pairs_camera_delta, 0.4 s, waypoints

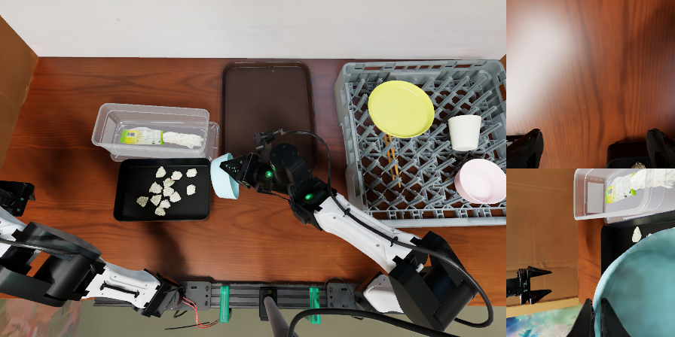R -65 -4 749, -87 -20 44, 37 31 87, 4. L -531 102 731, -12 33 94, 9 -93 35, 65. Camera 903, -1 -34 -94

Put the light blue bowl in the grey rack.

R: position x=+159 y=-11 z=-25 rotation rx=+11.1 ry=+23.8 rz=-15.2 grip=-4 | L: position x=+0 y=+0 z=+0 rotation rx=+0.0 ry=-0.1 rz=+0.1 grip=+1
